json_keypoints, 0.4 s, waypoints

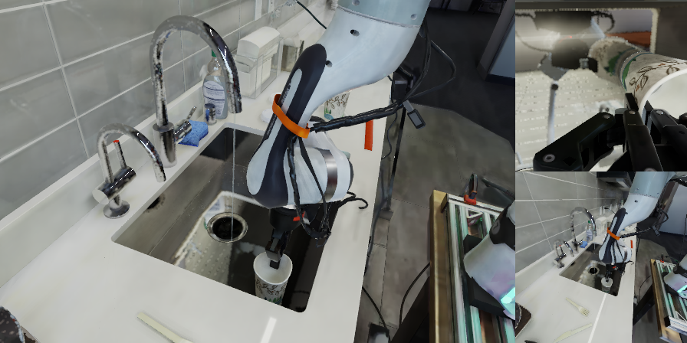R 424 76 84, 0 21 -98, 1 98 21, 7. Camera 307 559 708, 28 -75 -60, -92 -39 7
{"arm": {"points": [424.2, 51.0, 201.6, 424.1, 62.6, 81.4, 424.2, 89.2, 87.0]}}

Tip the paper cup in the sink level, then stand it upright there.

{"arm": {"points": [423.0, 49.5, 219.9, 422.6, 45.9, 96.5, 422.9, 102.9, 108.6]}}
